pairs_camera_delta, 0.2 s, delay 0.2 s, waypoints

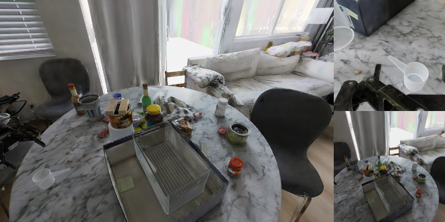R -429 146 480, 81 57 9, -34 60 -72, 83. Camera 504, 1 -82 -58

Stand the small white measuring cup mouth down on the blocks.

position x=-17 y=+26 z=+3 rotation rx=-3.9 ry=-1.5 rz=-7.9 grip=+1
